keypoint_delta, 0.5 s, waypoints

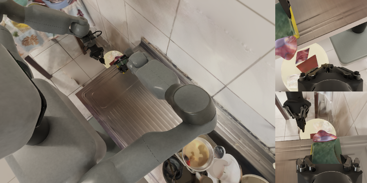R -72 921 477, -27 87 41, 79 -4 61, 75. L -214 997 523, 33 89 -31, -89 19 -41, 3. Camera 949, 0 95 32, 100 0 0

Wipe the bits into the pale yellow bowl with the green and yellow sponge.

R496482499512499509487501491 L500500500503500502495501498
